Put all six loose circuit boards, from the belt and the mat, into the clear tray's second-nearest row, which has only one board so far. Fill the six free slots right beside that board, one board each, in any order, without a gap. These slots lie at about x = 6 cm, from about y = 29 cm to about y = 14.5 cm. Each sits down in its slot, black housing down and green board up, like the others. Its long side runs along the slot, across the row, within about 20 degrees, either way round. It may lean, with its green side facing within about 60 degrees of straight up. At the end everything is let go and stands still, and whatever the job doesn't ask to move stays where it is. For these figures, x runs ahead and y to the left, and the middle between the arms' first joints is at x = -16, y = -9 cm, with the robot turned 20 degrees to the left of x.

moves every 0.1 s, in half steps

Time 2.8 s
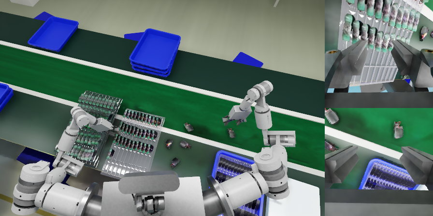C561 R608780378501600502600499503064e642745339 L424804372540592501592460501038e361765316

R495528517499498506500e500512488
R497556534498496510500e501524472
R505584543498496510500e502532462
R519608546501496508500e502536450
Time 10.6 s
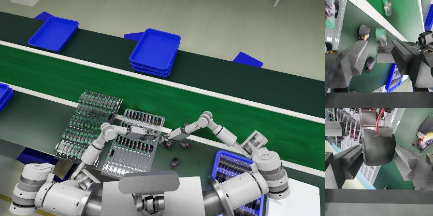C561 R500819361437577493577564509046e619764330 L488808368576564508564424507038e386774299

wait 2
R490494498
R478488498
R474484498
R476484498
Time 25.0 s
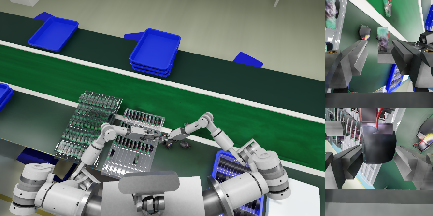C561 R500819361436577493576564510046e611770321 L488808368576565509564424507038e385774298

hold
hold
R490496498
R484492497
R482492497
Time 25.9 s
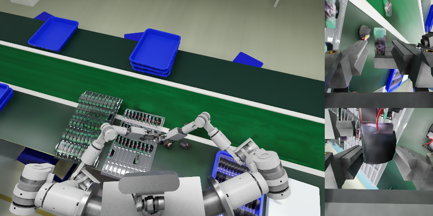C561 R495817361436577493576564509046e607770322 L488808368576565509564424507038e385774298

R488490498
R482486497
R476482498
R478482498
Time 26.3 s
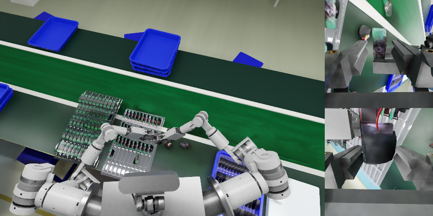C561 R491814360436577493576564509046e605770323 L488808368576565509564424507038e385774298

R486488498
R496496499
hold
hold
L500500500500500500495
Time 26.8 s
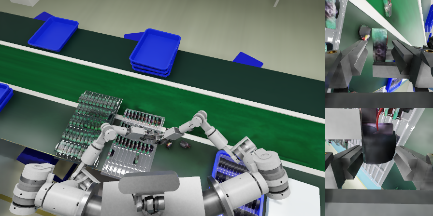C561 R490813360436577493576564509046e603769324 L488808368576565509564424507038e385774298

L500500500500500500495
L500500500500500500495e482496511
L500500500500500500489e482496511
L498500502500502500495
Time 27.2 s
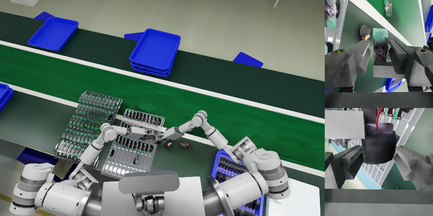C561 R490813360436577493576564509046e603769324 L488808368576565509564424507026e383774299

L500500500500500500489
L500500498500500500489
L500500500500500500495
R500500500500500500519 L500500500500500500489
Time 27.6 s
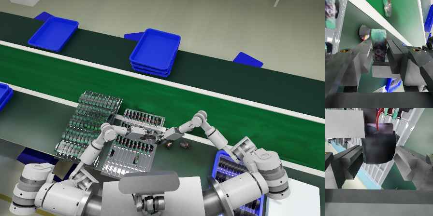C561 R490813360437577493576564509048e603769324 L488808368576564509564424507022e383774299

R500500500500500500519 L500500500500500500495
R511492498500500500515 L500500500500500500495
R519486495 L500500500500500500495
R523484496 L500500500500500500505
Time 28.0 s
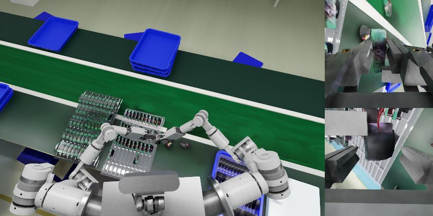C561 R492811360436577493576564510063e605769324 L488808368576565509564424507022e383774300

R523486496
R523486498
R514492498
R504498501
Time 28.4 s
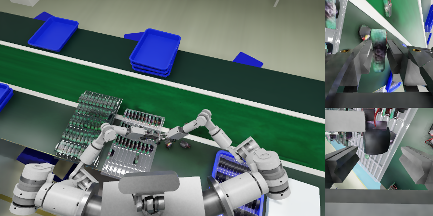C561 R496809359436577493576564510063e608769324 L488808368576565509564424507022e383774300

hold
hold
L495506491499504504500e497498504
L483522467499510516500e494496511
L461542443499518532500e491492521
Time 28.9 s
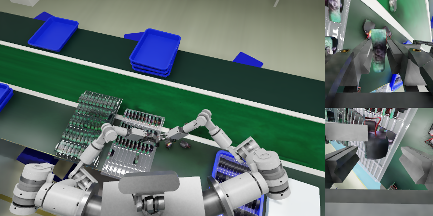C561 R496809359436577493576564510063e608769324 L487810365573568506568427506022e382774300

L431556428499522546500e487488530
L402558429499524557500e484486538
L378554440502522561500e485484540
L365542456506516560500e484484534
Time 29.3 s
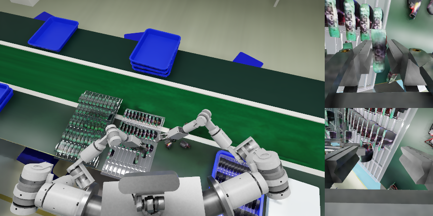C561 R496809359436577493576564510063e608769324 L464823349536593496593463492022e379770308

L369526473507512554500e485486530
L393512487507508544500e492486527
L434504495506504527500e495492517
L474500500502502511500e499496506
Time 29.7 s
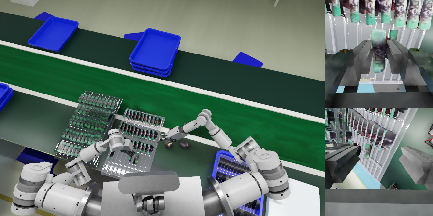C561 R496809359436577493576564510063e608769324 L445826346511599498598489486022e377768312

L496500501
hold
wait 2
R507510497503496496500e502498502
R521538495512482488500e500494514
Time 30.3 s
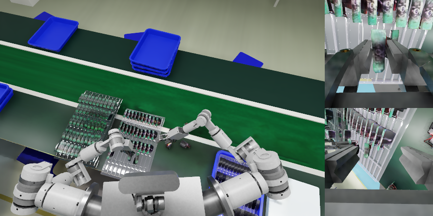C561 R496809359437577493577563510063e608769324 L445826346510599498599490486022e377768313

R543570495523464473500e497486528
R568590503528450462500e493478543
R592598517532440455500e494474550
R614594533530438450500e494470552
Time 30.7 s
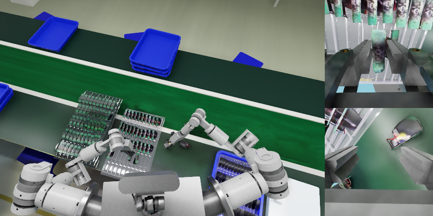C561 R510827359462592491579537549063e607765332 L445826346510599498599490486022e377768313

R624576545526442450500e496468550
R619556552522448455500e499470544
R598536548516460464500e498476534
R562518532510476477500e498484522
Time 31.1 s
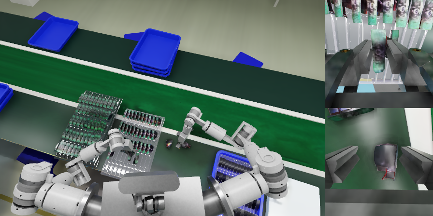C561 R535841368497600499559502581063e607759341 L445826346510599498599490486022e377768313

R524506514504490490500e498492510
R506500503
hold
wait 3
R500506500500502500500 L500510500
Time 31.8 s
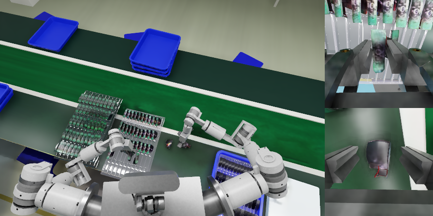C561 R537841370500600500557500582063e607759342 L445826346510599498599490486022e377768313

R500514498500504500500 L498520498
R501516496500506500500 L498524498
R501516496 L498524500
R500516498500504500500 L498524500
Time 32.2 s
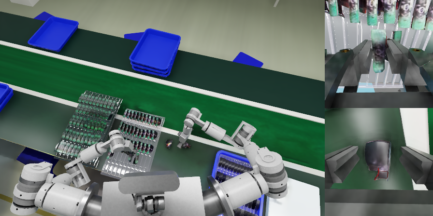C561 R537843370500600500559500581063e607759341 L445830346510599499599490486022e376769311

R500518498500504500500 L498524500
R500520498 L498524500
R500522498 L498524500
R500516498500502500495 L500522498501502506500
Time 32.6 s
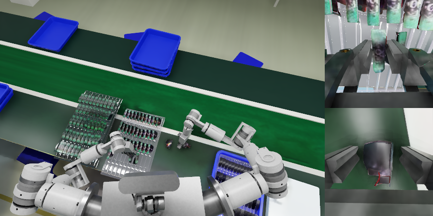C561 R537848369500600501561500579063e606760339 L445835346510599499599490486022e375769310

R500512500500500500495 L502520498502504512500
R500506500500500500495 L506514499505512521500
R500502500500500500489 L506510499505520529500
R500500500500500500489 L508504499504516523514
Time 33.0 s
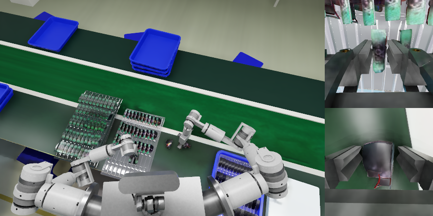C561 R537849369500600500561500579051e606761339 L446839346493600501597507477023e385768314

R500500500500500500489 L506502501504508515509
R500488500500500500489 L502490498503502509506
R500476500500500500495 L502478500e503488521
R500472500500500500489 L504474501e496488524
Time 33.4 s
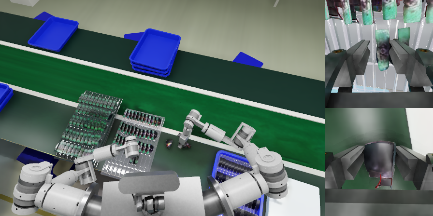C561 R538847369500600500561500580046e606761339 L446837345487599503596513475031e389766316

R500472500500500500495 L504472501
R500472500500500500495 L504472499500500500508
R500472502500500500495 L506472499500500500508
R500484502500452500505 L504484499500500498507
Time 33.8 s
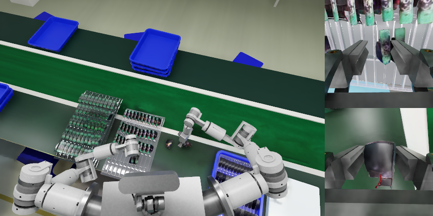C561 R537841369500600500554500584046e607758342 L447831345488599504596513475037e390764319

R500496500500404500500 L502496500e493492515
R500500502500394500500 Le493490517
R501498504500394500500
R502498502500392500500
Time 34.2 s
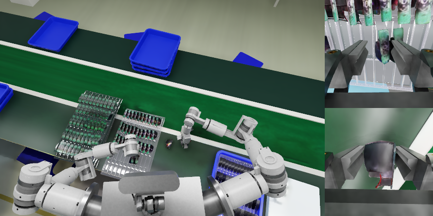C561 R537841368500600500477500597046e609753348 L447831345488599503596512475038e389764321

R500498502500394500500
R500498502500394500500e501492506
R499498504500392500500e500500500
R500500500500394500500 Le496492513
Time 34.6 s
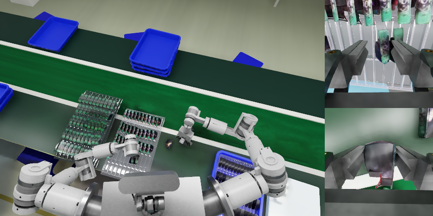C561 R537841368501600500412501548046e610750351 L447831345488599503596512475038e389763321

R500500500500394500500 Le495490515
R500500502500440500500
R500500502500488500500e501508492
Re502514488
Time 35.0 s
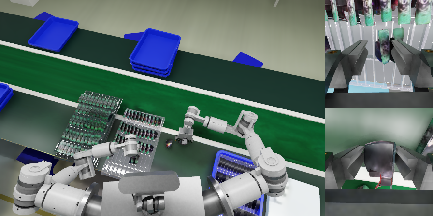C561 R537840369500600500401500514046e610748353 L447831345488599503596512475038e388763322

hold
hold
hold
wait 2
L511500496497500495500e502502498
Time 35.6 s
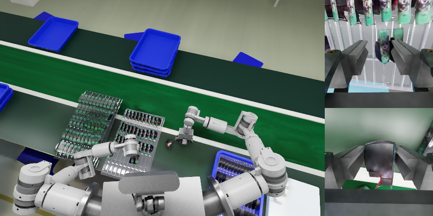C561 R537841369500600500401500514046e610748352 L447831345489599503596512475038e388763322

L540500490493498483500e500508488
L577498488487494466500e498516475
L607488491484490451500e496522465
L625472504483486441500e495526457
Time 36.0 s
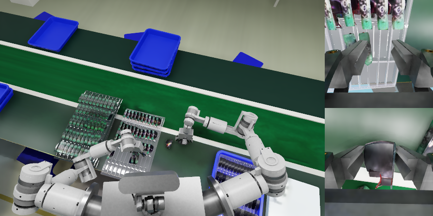C561 R537840369500600500401500514046e610748352 L465829344517598494596482480038e387766317

L626456524486480435500e496528449
L610442546491474434500e495530442
L584434568496472437500e494528440
L553434584499470445500e495524444
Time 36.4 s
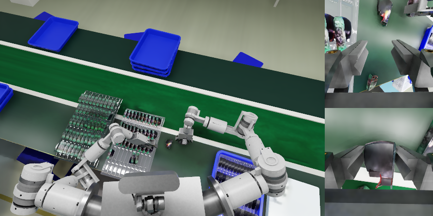C561 R537840369500600500401500514046e610748352 L486816356561579497579439497038e386772306

L527442585501470456500e498518451
L507458572503474466500e499514459
L497476544503484480500e498510473
L498492514501494494500e500504490
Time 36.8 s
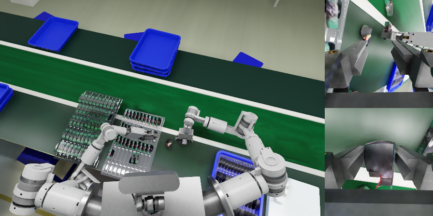C561 R537840369500600500401500514046e610748352 L488809368575565509565424507038e385774298

hold
hold
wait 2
R487500492499496506500e507504495
R455496477494490521500e516512486
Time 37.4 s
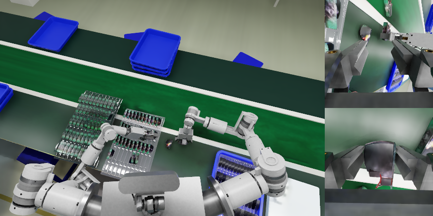C561 R536841368499600500401499513046e610749352 L488808368576565509564424507038e385774298

R415486460490484539500e530520475
R390468454489480553500e538526466
R380446462494480560500e545528459
R390426480500484561500e546526455
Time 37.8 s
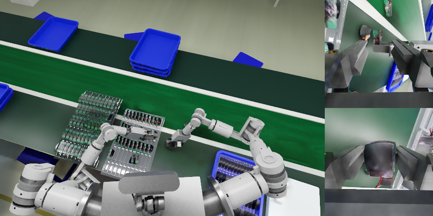C561 R512831360459591491409459497046e618754345 L488808368576565509564424507038e385774298

R409418497505490556500e543522458
R436426508507496544500e536516465
R464452508506498527500e522510477
R489482504502500511500e510504491
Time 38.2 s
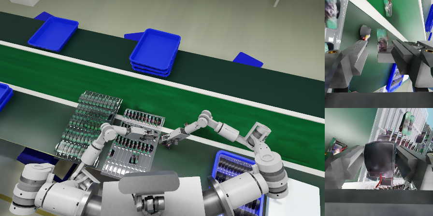C561 R500819361437577493423437491046e625757339 L488808368576565509564424507038e385774298

R498496502
hold
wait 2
R492496499
R484492499
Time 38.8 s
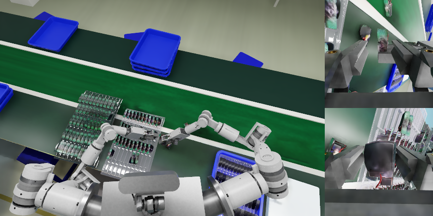C561 R499818361436577493424436491046e624757338 L488808368576565509564424507038e385774298

R480492499
R482492499
R484492497
R488494500
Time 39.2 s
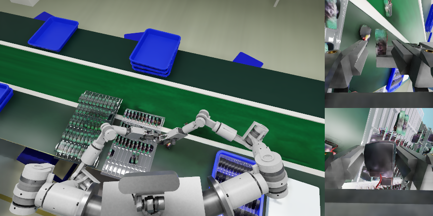C561 R495817361436577493424436491046e621757340 L488808368576565509564424507038e385774298

R490496500
R484490497
R480484497
R478480498
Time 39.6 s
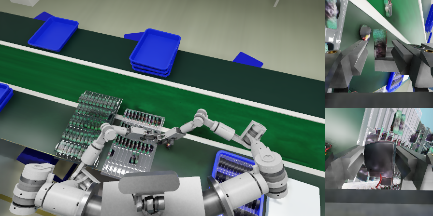C561 R492814360436577493424436491046e618757341 L488808368576565509564424507038e385774298

R478482498
R486488498
R496496499
hold
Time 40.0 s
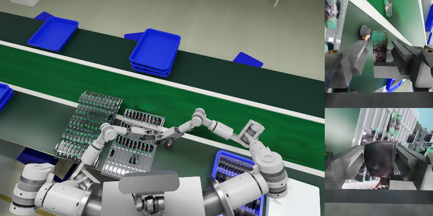C561 R490813360436577493424436491046e616756342 L488808368576565509564424507038e385774298

hold
L500500500500500500495
L500498500500500500495
L500498502500500500495e482498509
L500500500500500500489e482498509
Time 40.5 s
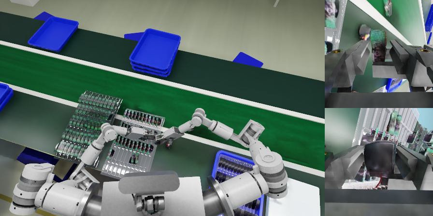C561 R490813360436577493424436491046e616756342 L488808368576565509564424507031e384774299

L500502502500500500495
L500500500498500500489
L500498500500500500489
L500500500500500500495
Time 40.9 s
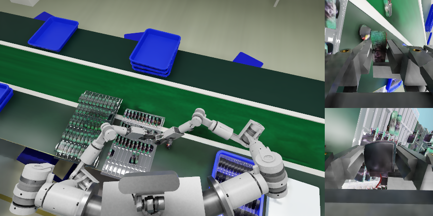C561 R490813360436577493424436491046e616756342 L488808368576565509564424507022e384774299

L500500500500500500489
R500500500500500500519 L500500500500500500495
R500500500500500500519 L500500500500500500495
R511492498500500500515 L500500500500500500495
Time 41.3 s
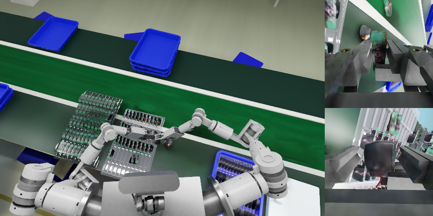C561 R490812360436577493424436491061e617756342 L488808368576565509564424507022e383774300

R519486497500500500505 L500500500500500500505
R523484498
R523484496
R523486496
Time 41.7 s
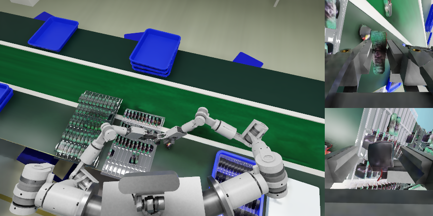C561 R494809359436577493424436491063e620755342 L488808368576565509564424507022e383774300

R514492498
R504498501
hold
hold
L493506491499502504500e495500503
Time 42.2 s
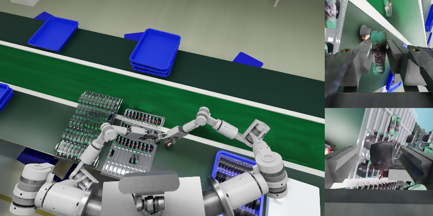C561 R495808359436577493424436491063e622755342 L488808368575565508565424507022e383774300

L471524465499512520500e485494516
L435546441500520538500e473488530
L394560432499524555500e461484540
L357566434502524565500e458478548
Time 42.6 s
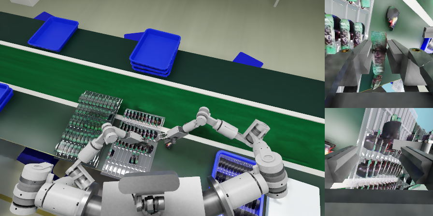C561 R495808359436577493424436491063e622755342 L471818355552585498585448497022e377771306

L334554447503520567500e456476546
L332538464506516564500e459476540
L357520483508510552500e468480533
L408508493505506533500e481486519
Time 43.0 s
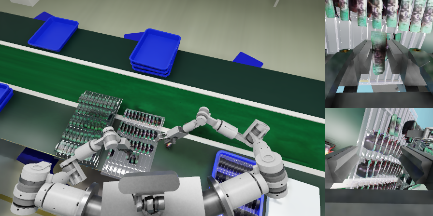C561 R495808359436577493424436491063e622755342 L441826348513599498598487487022e370767313

L464500498502502512500e492494509
L494498501
hold
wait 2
R501514506497504495500e489502502
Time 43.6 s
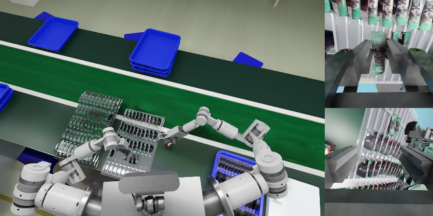C561 R496809359437577493423436492063e620755343 L438825348510599498599490487022e369766315

R504548525493516481500e459506505
R509586544488528464500e421510510
R520606550486538451500e391510509
R536608542485546443500e376506504
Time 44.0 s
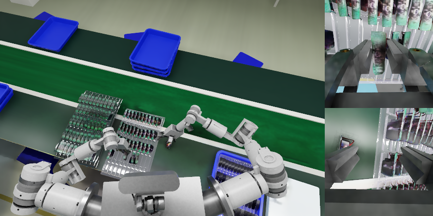C561 R499824367456590497411456513063e608757344 L438825348510599498599490487022e369766315

R548596528490550438500e370500499
R552570515495546442500e381494495
R548542504498536453500e404492491
R533520499499522469500e440494492
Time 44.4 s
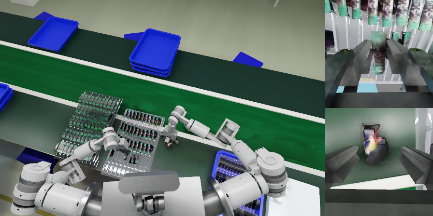C561 R511841371497600500412498547063e583756343 L438825348510599498599490487022e369766315

R511504498500508488500e476496496
hold
hold
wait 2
R501506504502496500500 L500512500
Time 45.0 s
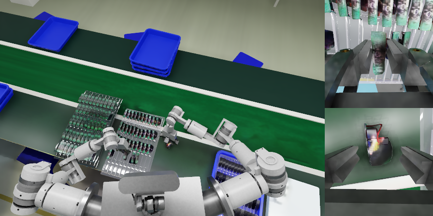C561 R511841371500600500412500548063e580756343 L438826348510599499599490487022e369766314

R503510509502492500500 L500522500
R503512509500490500500 L498526500
R503512507500490500500 L498526500
R503518509 L498526500
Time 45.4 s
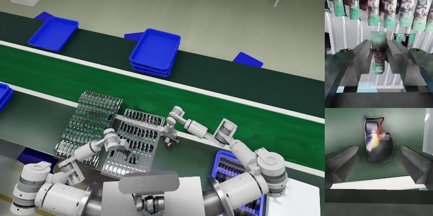C561 R512844373500600501410500543063e581756343 L438831348510599499599490487022e368767313

R504522511 L498526500
R505524509 L500526500
R503524507e492508487 L500526500
R502516502498500500495e492508487 L500522500501502506500
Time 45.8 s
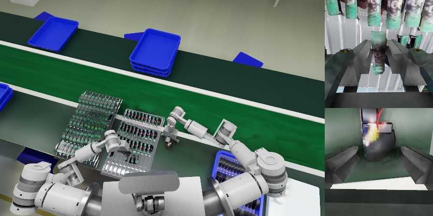C561 R513848375500600501409500543063e580756342 L437836348509600499599491487022e368768312

R500512498498500500495 L500518498502506512500
R500506500500500500495 L504514499505514521500
R500502500500500500489 L506512499505520529500
R500500500500500500489 L508504499504514523514
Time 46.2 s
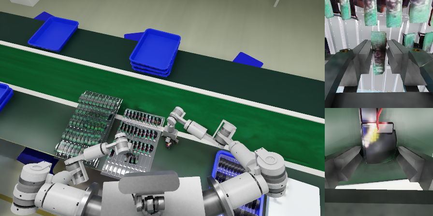C561 R513849375500600500410500543051e580757341 L438839348493600501597507477023e377766316

R500500500500500500489 L508500501503508517509
R500488500500500500489 L504490499503504509506
R498476500500500500495 L504478501
R500472500500500500489 L502474498
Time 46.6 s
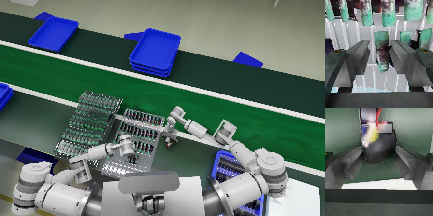C561 R513847374501600500409501542046e580757341 L439838348488599503596513474031e382766317

R500472500500500500495 L504472499
R500472500500500500495e500502498 L507472497500500500508
R500472500500500500495e499502496 L507472497500500500508
R500484502500548500505 L504484499500500500507
